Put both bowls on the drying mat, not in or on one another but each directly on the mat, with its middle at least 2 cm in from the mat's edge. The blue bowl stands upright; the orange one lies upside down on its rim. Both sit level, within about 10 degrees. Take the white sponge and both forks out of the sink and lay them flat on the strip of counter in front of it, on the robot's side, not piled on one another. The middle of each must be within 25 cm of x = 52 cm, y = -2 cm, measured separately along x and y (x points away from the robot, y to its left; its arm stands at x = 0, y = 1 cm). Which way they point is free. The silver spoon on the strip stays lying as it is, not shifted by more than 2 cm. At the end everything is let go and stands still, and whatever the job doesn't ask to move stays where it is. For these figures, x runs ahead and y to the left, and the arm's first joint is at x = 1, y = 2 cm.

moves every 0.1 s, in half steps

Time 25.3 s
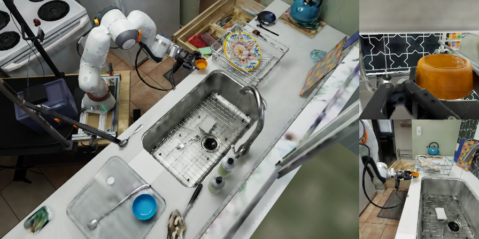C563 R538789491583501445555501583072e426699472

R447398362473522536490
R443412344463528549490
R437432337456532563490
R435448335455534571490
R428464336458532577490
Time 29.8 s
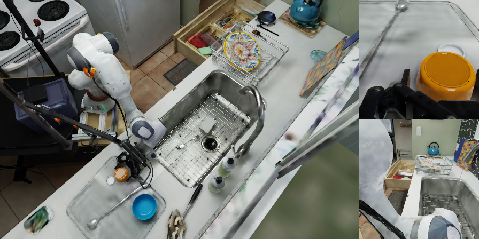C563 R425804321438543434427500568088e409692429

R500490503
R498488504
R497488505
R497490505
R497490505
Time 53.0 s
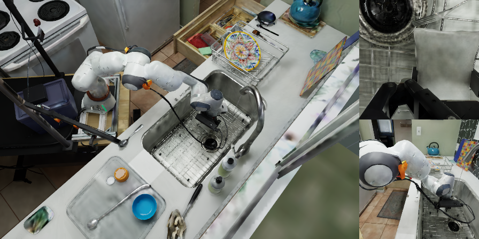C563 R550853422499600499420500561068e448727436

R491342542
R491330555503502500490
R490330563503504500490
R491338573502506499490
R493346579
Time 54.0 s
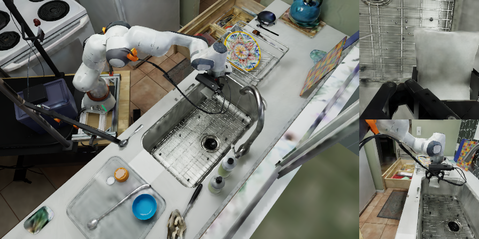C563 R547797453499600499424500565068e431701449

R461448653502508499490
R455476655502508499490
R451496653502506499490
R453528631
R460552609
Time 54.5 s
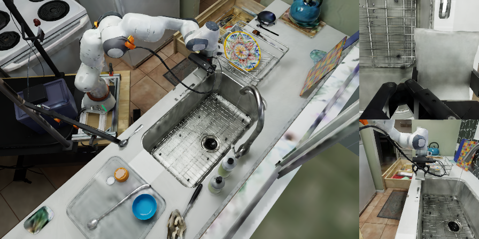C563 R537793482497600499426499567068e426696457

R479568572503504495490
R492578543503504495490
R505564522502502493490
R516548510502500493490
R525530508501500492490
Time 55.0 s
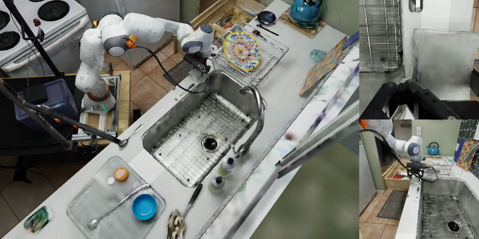C563 R531804489496600500427497569068e425696459

R529518507501500492490
R531512506501500492490
R531508506501498492490
R531508506501498492490
R529508507501498492490
R528508505501498492520
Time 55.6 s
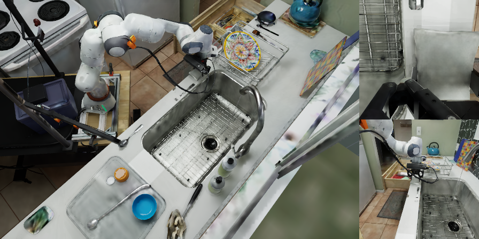C563 R532805489497600500427498569068e426696459

R524508504501498494520
R518506503500498497520
R513504503500500497513
R510500502
R507496502
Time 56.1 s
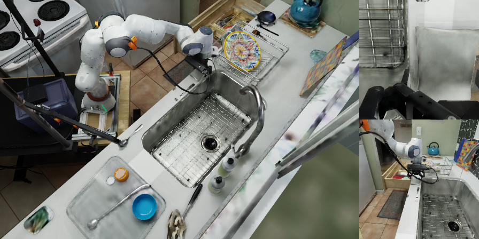C563 R535807489500600500427500568087e427697459

R504496502
hold
hold
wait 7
R497490500
R497480500
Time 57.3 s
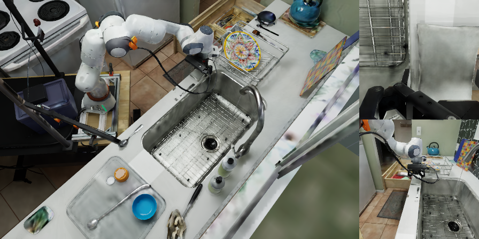C563 R536806490500600501427500569087e427697459

R498452488
R498426478500502503500
R499408443500512503500
R499400412501524504500
R500420372505542506460
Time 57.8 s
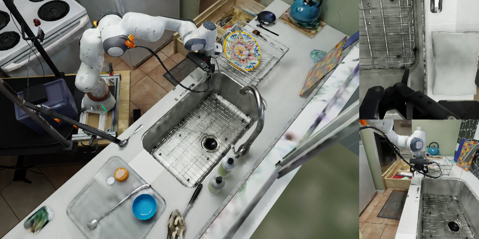C563 R538794481499600498433501574086e425696458

R504444348506554508460
R504474336508564509460
R502494334508568509460
R499512339509570511469
R497526346509570511479
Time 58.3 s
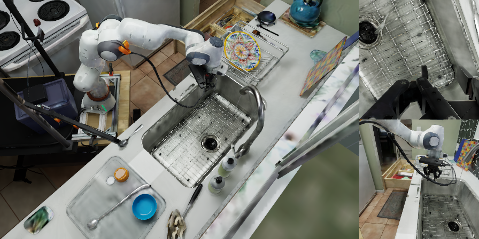C563 R538789445494600498468500595040e425696451

R487550357506570510488
R478568365506572510500
R468594383506570510500
R463610396505568509500
R475634417504556505500
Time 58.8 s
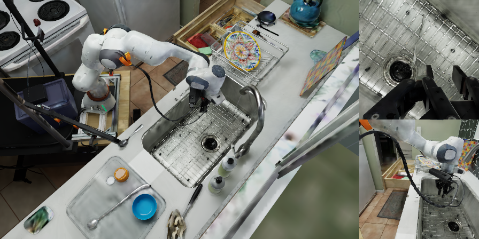C563 R532803417486599500512502599033e430701443

R486652433504544502500
R498656457504528499500
R510652471506518498500
R514618486506510495500
R518582493506506495500
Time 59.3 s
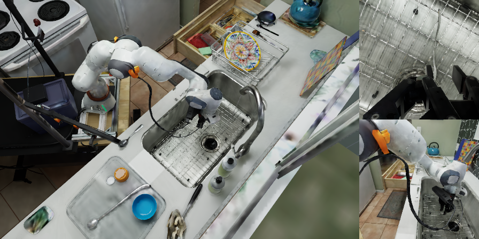C563 R531831408484599501526503596033e438711438

R517540499508504494500
R516512500508504494500
R514500501508504494500
R510498502506504495500
R507500505506504495500
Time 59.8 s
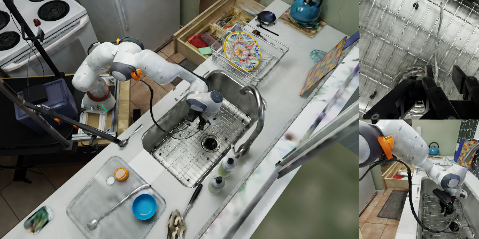C563 R532834407485599501527503596033e440714437

R505502506506504495500
R504502505506502495500
R501502504
R498504504
R497504505
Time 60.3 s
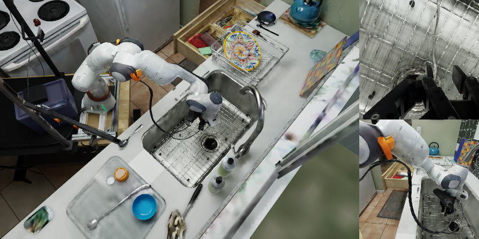C563 R533834407487599504529500596033e440714436

R497504505
R495502504
R496500501
R497498500
R497496500
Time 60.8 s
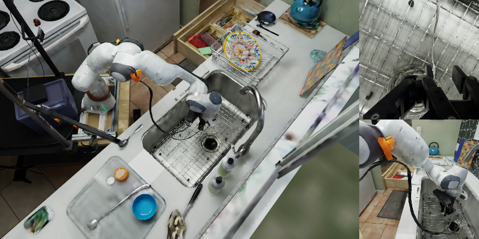C563 R533835408487599504528500596033e440714436

R497496500
R497496500
R491504502501502504500
R487512503501502507500
R471538506504502515500
R458562509505502522500
R455588509508502525500
R460606508506502526500
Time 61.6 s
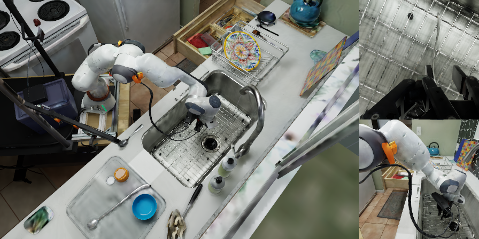C563 R527843410479598507528499596033e442717435

R476600502504502520500
R492588496502502514500
R505564493501502510500
R511544491
R515526490
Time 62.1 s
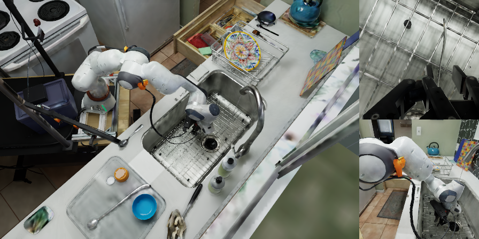C563 R523857411473596510529498596033e446725433

R515516490
R512510490
R511508491
R511508491
R509508492
R509508492
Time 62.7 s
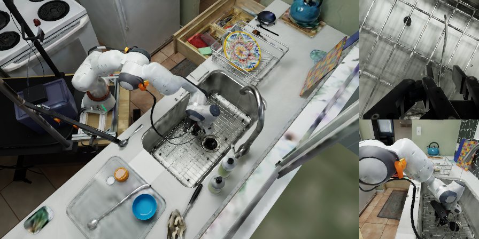C563 R524858411473596510529498596033e447727433

R509508492
R506506492
R503504495
hold
hold
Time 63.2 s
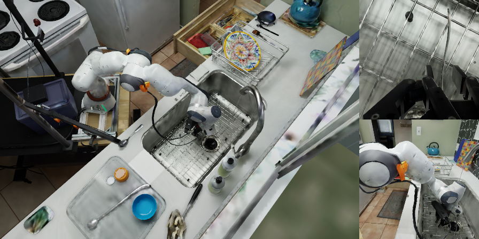C563 R525859410472595510529499596033e448729433

hold
R497496500
R497498500
R496498498
R496498498
R496498498
R497498500
R496498501
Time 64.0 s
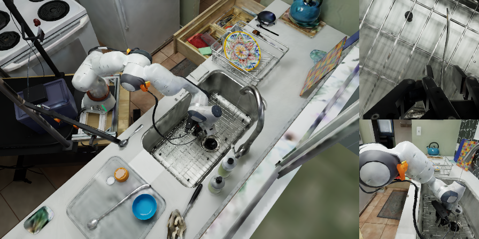C563 R525859410471595509529500596033e448730433

R496498501499500498467
R496498501499500498467
R496498501499500498470
R496498501499500498480
R497498500499500498490
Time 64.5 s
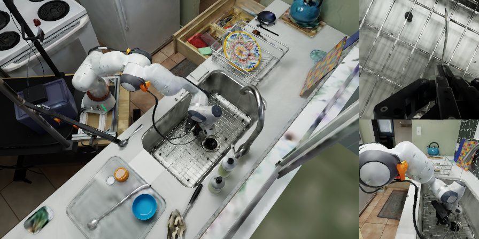C563 R525859410471595509530500596005e448729433

R497498500499500498495
R500498500499498498495
R502498499499498498495
hold
hold
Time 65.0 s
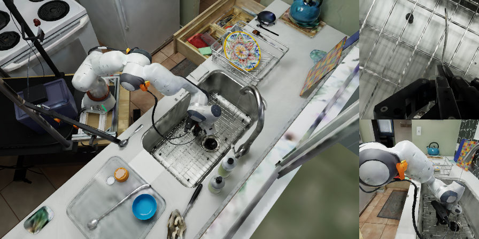C563 R524859410472595508529500596005e448728433

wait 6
R500488500
R500474500
R500434503
R497398505
R492358512499496498495
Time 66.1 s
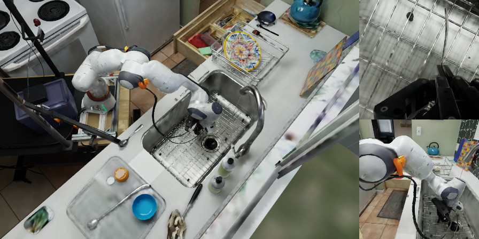C563 R527851409474596507529500596005e445724435

R487330519495492497495
R482320525484478490495
R476322530473468483495
R469332541461454478495
R464342548451446473495
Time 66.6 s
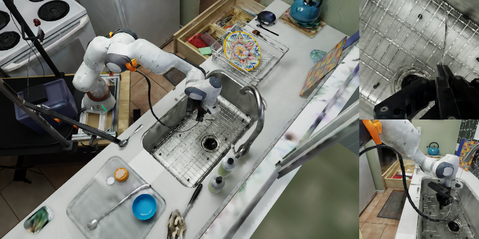C563 R529819413485598488511514598005e432703443

R452356561443442472495
R438366570440442472495
R423388585438442476495
R412404594437444477495
R404426603435448481495
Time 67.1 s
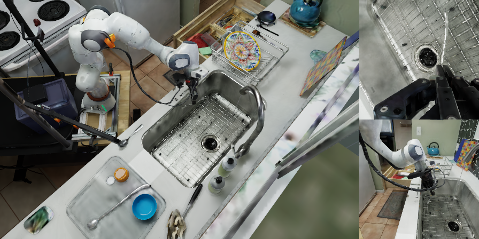C563 R520796429513584447479555581005e407686457

R402442610433450483495
R402464610432454487495
R404478603430460488495
R423502582440472490495
R442520564451480491495
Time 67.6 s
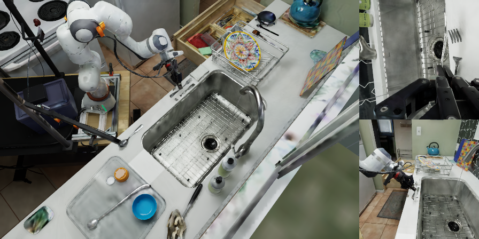C563 R502794451538555425465583543005e393682464

R470532536469490494495
R493540516481498495495
R510532502490502498495
R519522497495504497495
R522508498496506498495
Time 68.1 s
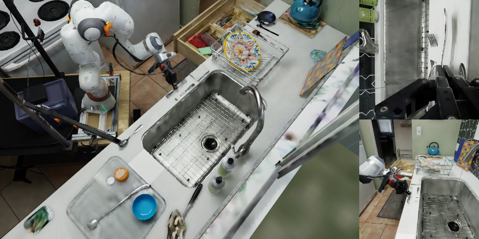C563 R496802455543547423463587533005e397683467

R523498499496506495495
R526492499496506495495
R526490499497504497495
R525490502497504497495
R525490502
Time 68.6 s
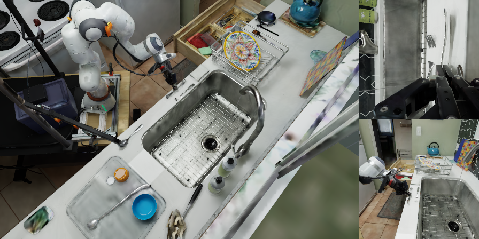C563 R496803454542547422464587533005e398683467

R524490501497504497514
R523492502497504497509
R517496502497504500508
R508500501
hold
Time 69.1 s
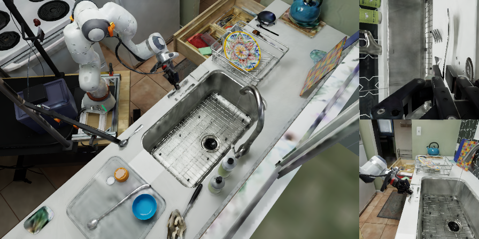C563 R500802455542545421466588532014e401684467

hold
R496498501
R496496501
R496496501
R496496501
R497498500
R496498498
R496498498
R496498498
R496498498
R496498498
R496498498
R496498498
R497498500
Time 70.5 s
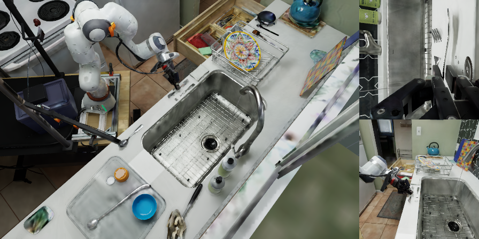C563 R500802455541545421466588532014e401684467

hold
hold
hold
R497500500503498503500
R499502498505498506500
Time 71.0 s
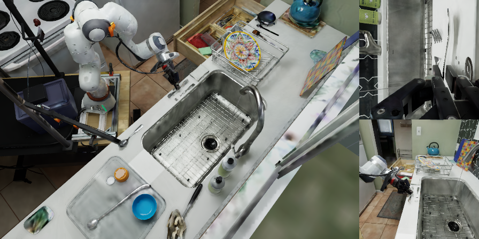C563 R499801455541545421465588532014e401684467

R499502498516498516500
R502504499525500524500
R505504496534500531500
R509500495539498535500
R512492498543498539500
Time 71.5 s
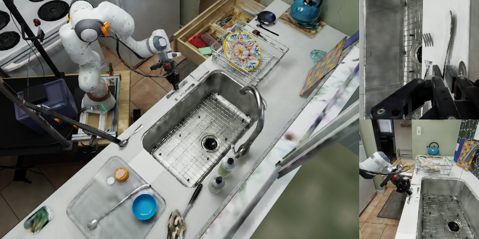C563 R497802455529564429450574546014e395682465

R513484503547498541500
R514458504550498544500
R515434506550498544500
R519410505545496538540
R517396499537496535540
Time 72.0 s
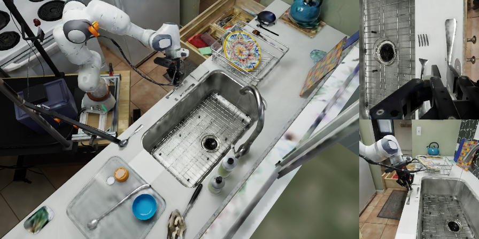C563 R496792456507588453433539563022e388681462

R513412497525498526540
R512434495517500520540
R512468493507500512540
R512490493504502507540
R512504490501502504534
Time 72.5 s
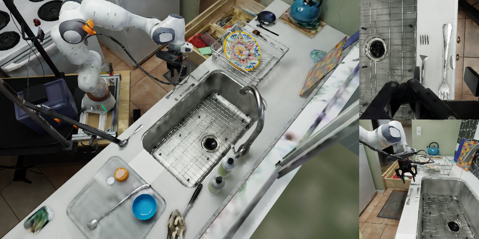C563 R497781457500592462429527565068e385680461

R511506488501504504524
R511506488500504503515
R513506487500504503506
R514506488
R512506493
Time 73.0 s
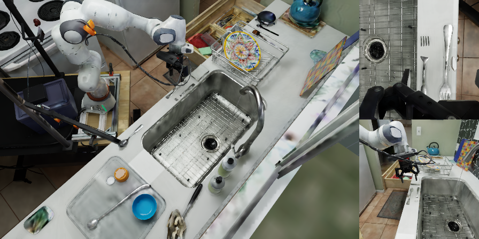C563 R497781456499592462429526566088e386680461

R509504495
R504502499
hold
hold
R497496500
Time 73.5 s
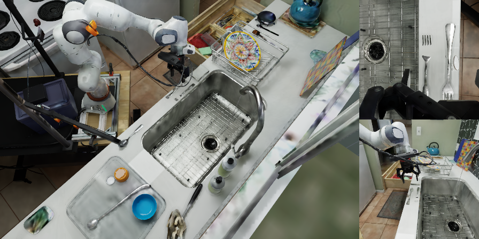C563 R498782456498593462430525566088e388681461

R497496500
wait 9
R498504501
R498504501
R498504501
R497504500
hold
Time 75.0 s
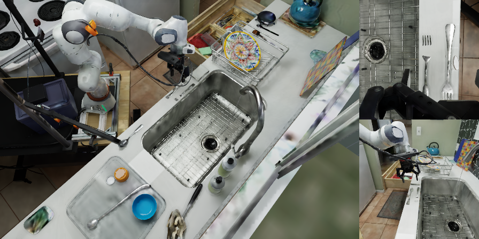C563 R498781456498592462429525566088e387681461

hold
hold
hold
hold
hold
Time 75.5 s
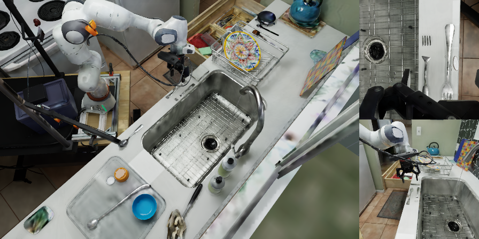C563 R498781456498592462429525566088e387681461

done
